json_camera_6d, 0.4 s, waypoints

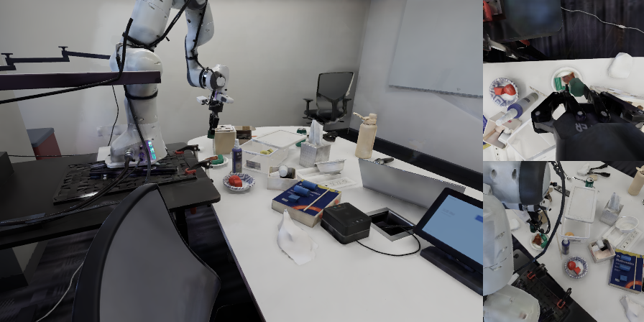R -163 -160 1402, -20 94 26, -28 -31 91, 39. Camera 580, 0 -92 -39
{"arm": {"position": [-0.163, -0.160, 1.402], "rotation": [-0.939, -0.107, -0.328, -0.282, -0.312, 0.907], "gripper": 0.039}}

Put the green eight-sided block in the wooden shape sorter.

{"arm": {"position": [-0.141, -0.197, 1.444], "rotation": [-0.681, 0.154, -0.716, -0.730, -0.224, 0.646], "gripper": 0.000}}
